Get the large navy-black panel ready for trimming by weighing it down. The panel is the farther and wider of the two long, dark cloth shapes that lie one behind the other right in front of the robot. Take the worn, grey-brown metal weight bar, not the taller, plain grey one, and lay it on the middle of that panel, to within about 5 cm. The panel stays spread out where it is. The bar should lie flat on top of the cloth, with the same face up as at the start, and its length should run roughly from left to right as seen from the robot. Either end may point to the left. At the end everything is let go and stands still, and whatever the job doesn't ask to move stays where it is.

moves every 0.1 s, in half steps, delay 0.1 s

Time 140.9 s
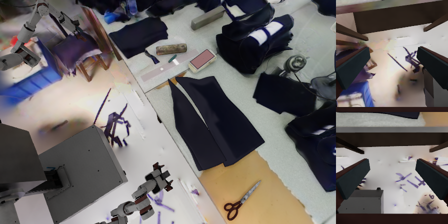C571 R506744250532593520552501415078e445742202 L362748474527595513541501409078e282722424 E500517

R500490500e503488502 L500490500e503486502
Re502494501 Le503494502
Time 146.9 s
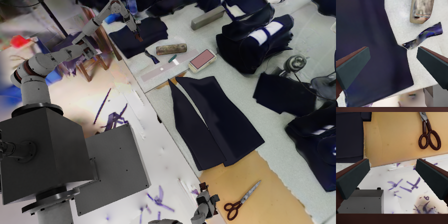C571 R560744224535592514535501406078e491742188 L462748471529595508523501403078e374721437 E500517

B519494491
B519494492
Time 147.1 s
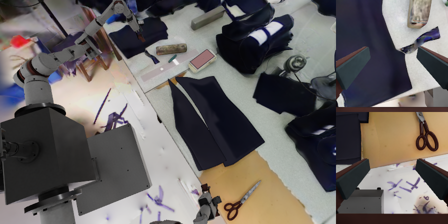C571 R563744223536592514534501406078e493742187 L466748471529595507523501403078e378721437 E500517

B519494492
B519494492
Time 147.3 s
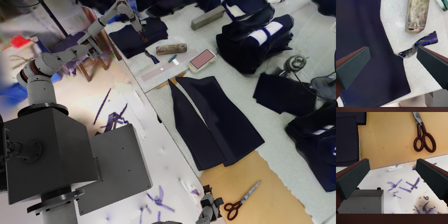C571 R565744221536592513533501406078e495742186 L472748470529595507522501402078e383721437 E500517

B519494492
B519494492
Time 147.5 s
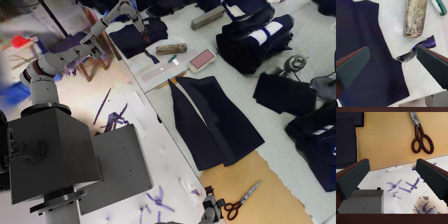C571 R567744220536592513532501405078e497742185 L476748469529595507521501402078e387721438 E500517

B519494492
B519494491
